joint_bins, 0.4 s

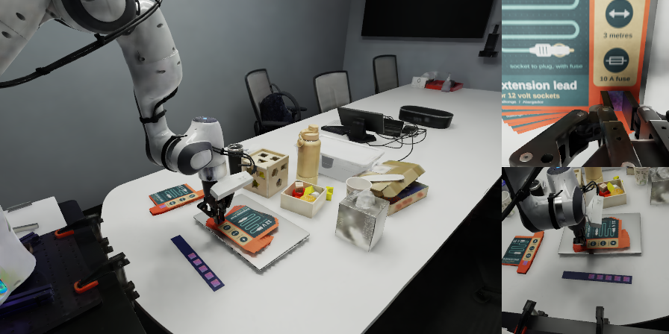R joints -1 46 1 -122 -11 172 -84, 546 24 52, 6 0 -100, -100 -5 -6, 18. Camera 123 -661 629, 57 69 -44, 77 -64 -2

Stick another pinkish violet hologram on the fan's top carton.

128 128 128 128 128 128 128 0
